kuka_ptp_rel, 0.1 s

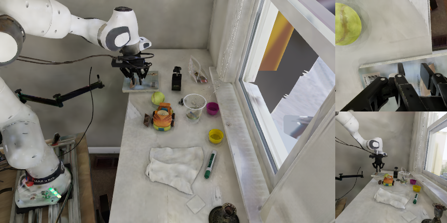R joints 11 -7 21 -129 -1 126 -30, 440 267 68, 6 -3 -100, -89 45 -6, 31. Camera 300 -603 742, 22 67 -71, 95 -32 0

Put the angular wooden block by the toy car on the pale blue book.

PTP_REL {A1 -0.72, A2 -2.62, A3 -1.78, A4 -3.16, A5 -0.93, A6 1.72, A7 -2.50}
GRIP(30.7)
